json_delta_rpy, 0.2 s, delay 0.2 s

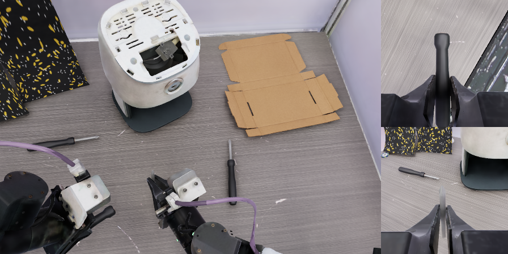R 241 22 194, 85 53 -2, 53 -85 -4, 6. L 155 144 198, 38 -58 -72, -83 -56 2, 19. Camera -2 2 866, 47 -7 -88, -3 -100 7

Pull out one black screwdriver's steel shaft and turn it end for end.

{"right": {"position": {"x": -4.2, "y": 4.7, "z": 1.1}, "rotation": {"roll": -19.0, "pitch": -12.0, "yaw": 3.0}, "grip": 0.00}, "left": {"position": {"x": -0.4, "y": 0.0, "z": -0.4}, "rotation": {"roll": 0.1, "pitch": -0.1, "yaw": 0.2}, "grip": 0.00}}
